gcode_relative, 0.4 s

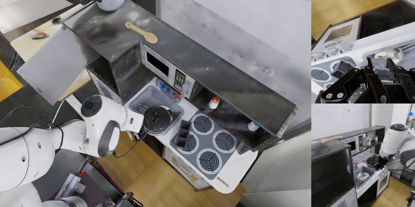R 449 -2 132, 32 -16 -93, 40 92 -2, 34. Camera 272 -244 952, 34 29 -89, 65 -76 0

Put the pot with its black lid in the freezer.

G91 G1 X-24.9 Y41.8 Z1.8 A-0.1 B0.0 C0.7 S0.0
